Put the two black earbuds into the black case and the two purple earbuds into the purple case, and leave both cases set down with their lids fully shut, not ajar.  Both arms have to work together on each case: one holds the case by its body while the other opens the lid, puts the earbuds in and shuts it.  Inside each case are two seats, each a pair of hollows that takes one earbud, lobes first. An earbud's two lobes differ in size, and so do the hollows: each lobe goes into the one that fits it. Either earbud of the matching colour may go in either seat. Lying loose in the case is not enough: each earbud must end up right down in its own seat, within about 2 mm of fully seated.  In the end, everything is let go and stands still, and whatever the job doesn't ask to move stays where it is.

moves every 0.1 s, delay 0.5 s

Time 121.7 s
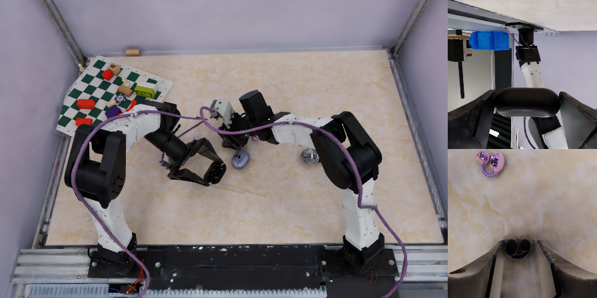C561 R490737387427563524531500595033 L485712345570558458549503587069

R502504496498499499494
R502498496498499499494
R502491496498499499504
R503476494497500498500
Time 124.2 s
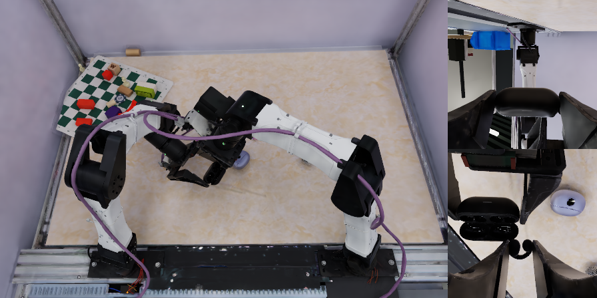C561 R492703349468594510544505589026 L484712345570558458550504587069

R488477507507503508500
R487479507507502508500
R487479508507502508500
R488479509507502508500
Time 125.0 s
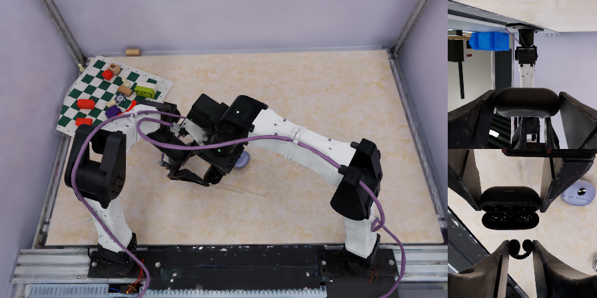C561 R492701345472595511547503588026 L485712345570558458549503587069

R489479509506501508500
R492482507505501507500
R496488504504501504500
R499491501502500503500
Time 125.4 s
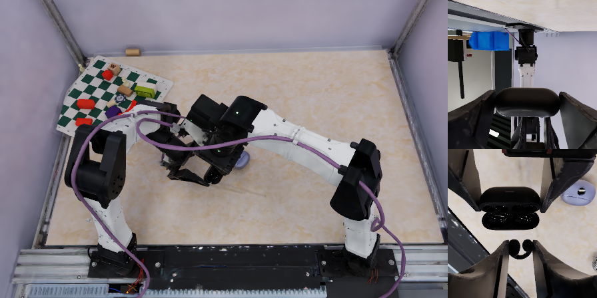C561 R492701345472595512547503588026 L485712345570558458549503587069

R501492499
R501492499
R502495499
R501499499
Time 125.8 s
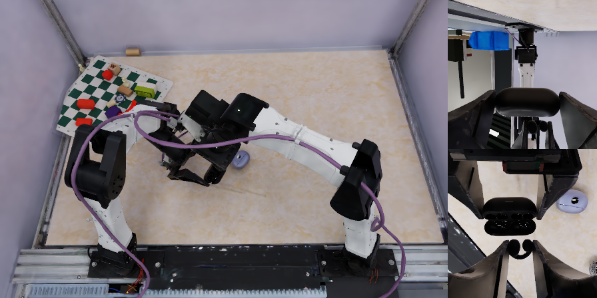C561 R489698347468593516548502588026 L485712345570558458549503587069

R501502499
R501504499
R501504499
R501504499
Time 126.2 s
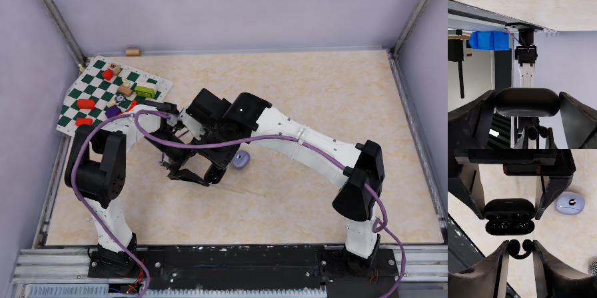C561 R489695347465592518548501588026 L485712345570558458549503587069

R501503500
R501503500
R501503500
R501503500
R501503500
R501503500
R501503500
R501503500
R501503500
R500502500
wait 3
R497506503
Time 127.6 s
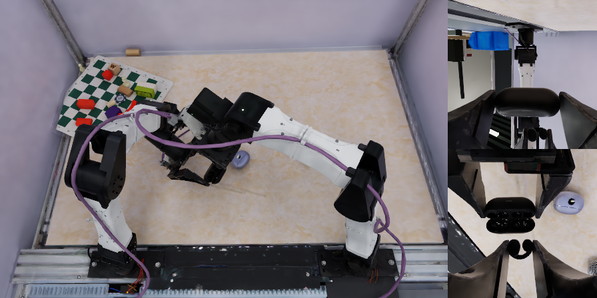C561 R489695347465592518548501588026 L485712345570558459549503587069

R495511504499499501500
R493514505
R493517505
R493516505499498501500
R494517505
R495515504
R495514504
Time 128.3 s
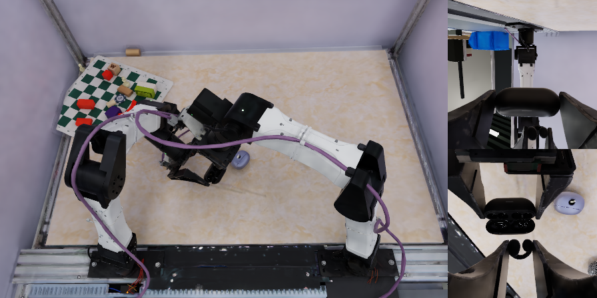C561 R489696347465592518548501588026 L485712345570558458549503587069

R495514504
R496515503
R497514503
R497511503
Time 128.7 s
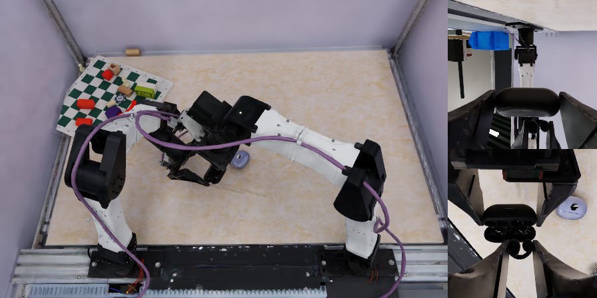C561 R488699348464592517547502588026 L485712345570558458549503587069

R497508503
R497507502
R498508502
R498508502
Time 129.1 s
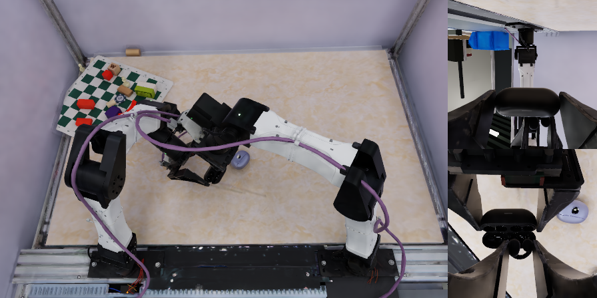C561 R487701348464592517547502588026 L485712345570558458549503587069

R499507502
R500505501
hold
hold
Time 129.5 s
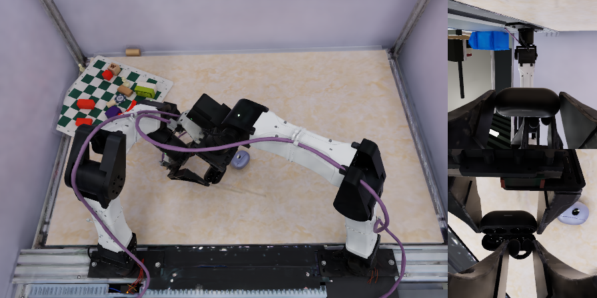C561 R487702348464592517547502588026 L485712345570558458549503587069

hold
hold
R499501500
R498503501
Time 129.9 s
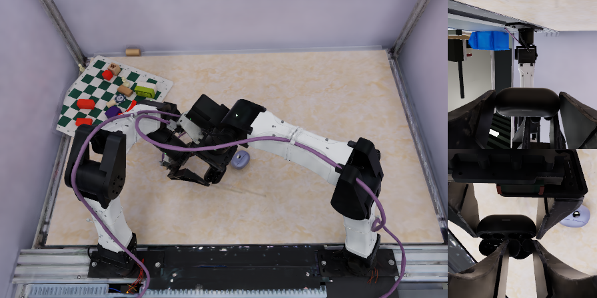C561 R486704349464592516546503589026 L485712345570558458549503587069

R497505501
R496507501
R497506501
R498503500
R499501500
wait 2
R499500500500500500514
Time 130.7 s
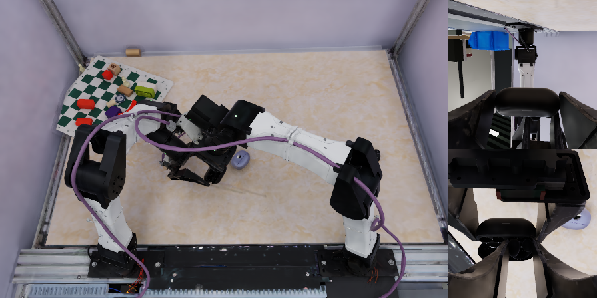C561 R486705349464592516546503589026 L485712345570558458549503587069

R499500500500500500507
hold
hold
hold
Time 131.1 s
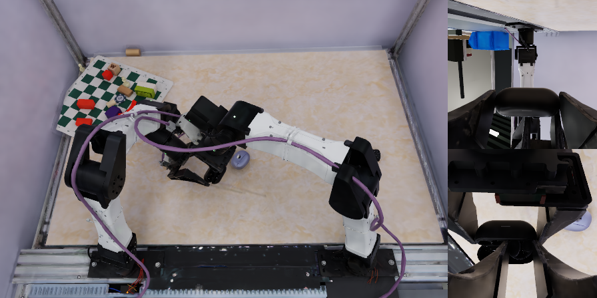C561 R486705349464592516546503589026 L485712345570558458549503587069

hold
hold
R502494500
R504490499
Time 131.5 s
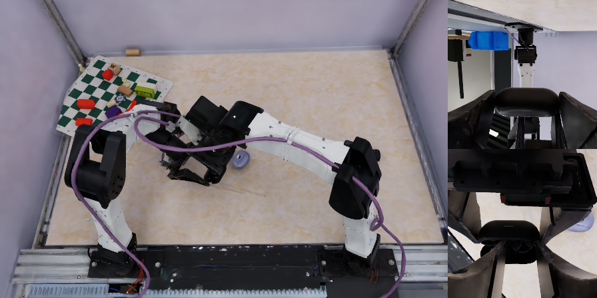C561 R485705349463592514546504589033 L485712345570558459549503587069

R508480497
R512470495
R518464500501501503500
R523461504502503506500
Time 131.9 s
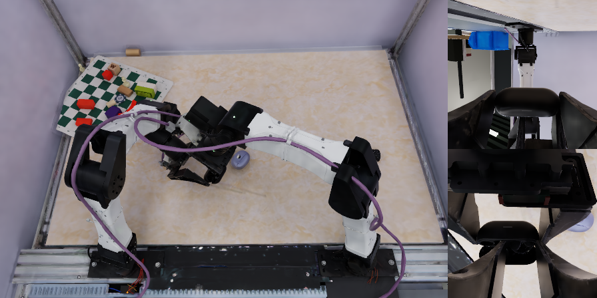C561 R485706349464592515546504589033 L485712345570558458549503587069

R527474516503504510504
R528485526505506514505
R524497531505506516500
R515503535507504518500
R507502538509503521500
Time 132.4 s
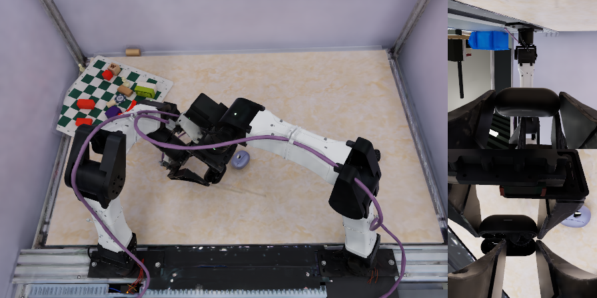C561 R487702349464592515546503589033 L485712345570558458549503587069

R503500538511502522500
R498491529510500519500
R497488531512500520500
R498489533514500520500
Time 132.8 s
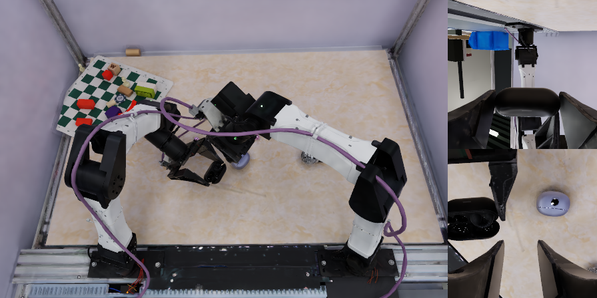C561 R498703357460589521554505584037 L485712345570558458549503587069

R504495537514502520500
R503490531513501517500
R501488534514501517500
R501488536516500518500
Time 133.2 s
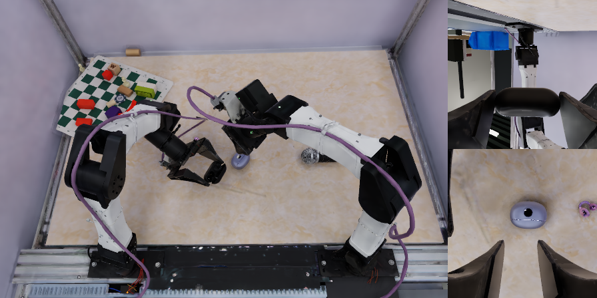C561 R503710368452583527559508580037 L485712345570558458549503587069

R502494538517500518500
R501492530514500515500
R502493535515500514500
R502498537516500514500
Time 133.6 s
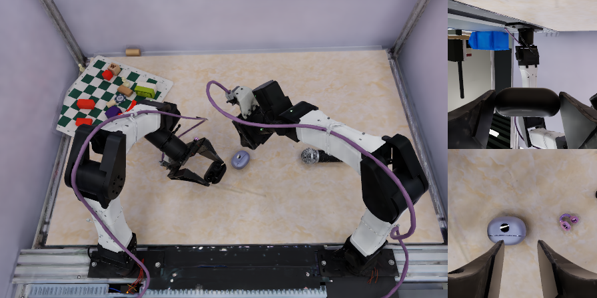C561 R507715377444575536562509578037 L485712345570558458549503587069

R504507538516500514500
R503506529513500511500
R504501530514500510500
R501494530516499510500
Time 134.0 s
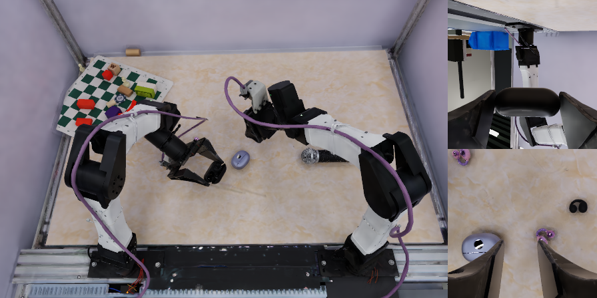C561 R511718386438564546565508576037 L485712345570558458549503587069

R500495528516499510500
R502500524513499508500
R501498517511498507500
R499495513509498506500
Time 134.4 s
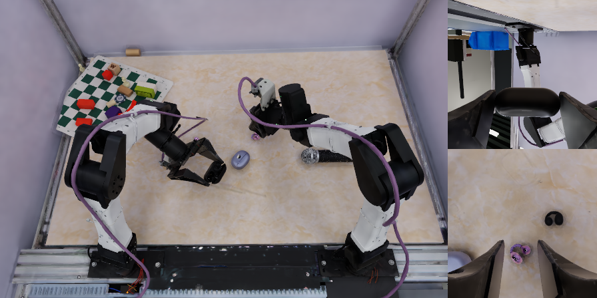C561 R515724395436554554567507574037 L485712345570558458549503587069

R497495508508497505500
R496498504506497504500
R496502502505497503500
R497503501504497502500
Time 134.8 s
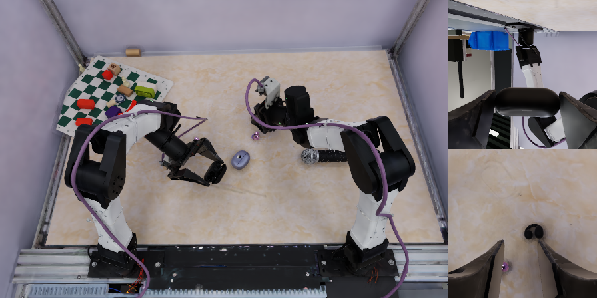C561 R516727403434545560569504573037 L485712345570558458549503587069

R497503501504498502500
R498502501504498502500
R498500501504498502500
R498497501503498502500
